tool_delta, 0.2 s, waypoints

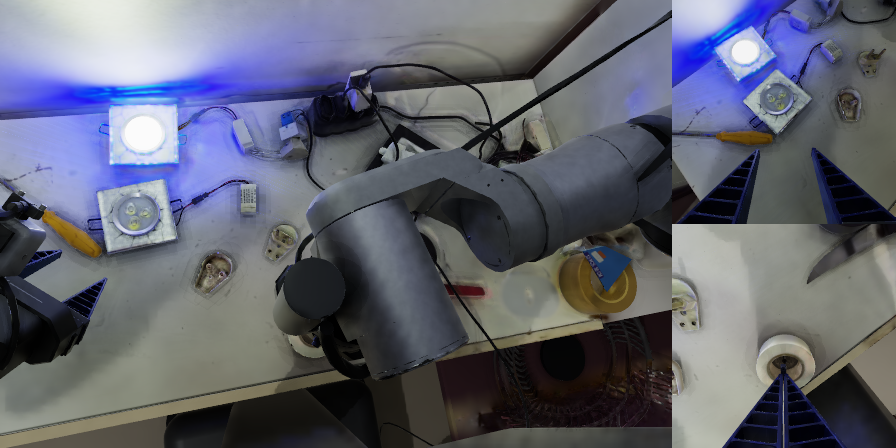R 75 577 15, 1 100 -4, 82 -3 -57, 4. L -183 528 71, 32 78 54, 86 0 -51, 54. Camera 623, 16 96 24, 99 -17 0

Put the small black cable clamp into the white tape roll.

R499504501500500500496 L500500500500500500501
